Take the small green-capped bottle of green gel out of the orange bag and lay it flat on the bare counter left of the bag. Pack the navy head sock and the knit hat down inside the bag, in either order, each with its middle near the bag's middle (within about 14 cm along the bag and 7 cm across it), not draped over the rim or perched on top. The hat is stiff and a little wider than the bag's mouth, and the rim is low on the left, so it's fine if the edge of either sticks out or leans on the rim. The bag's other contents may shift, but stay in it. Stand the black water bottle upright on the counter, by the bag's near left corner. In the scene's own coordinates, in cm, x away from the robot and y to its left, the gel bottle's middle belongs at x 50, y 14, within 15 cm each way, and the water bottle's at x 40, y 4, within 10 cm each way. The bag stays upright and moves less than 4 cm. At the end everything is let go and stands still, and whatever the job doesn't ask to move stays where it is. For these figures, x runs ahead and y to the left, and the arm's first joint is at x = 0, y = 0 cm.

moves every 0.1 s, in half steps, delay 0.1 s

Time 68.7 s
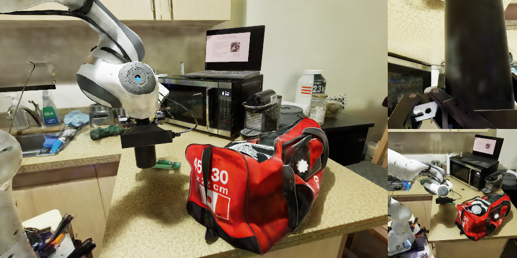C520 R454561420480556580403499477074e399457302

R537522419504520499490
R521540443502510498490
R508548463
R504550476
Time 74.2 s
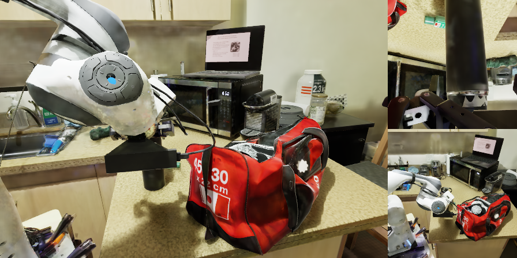C520 R464556384489555583401500487088e373466289

done
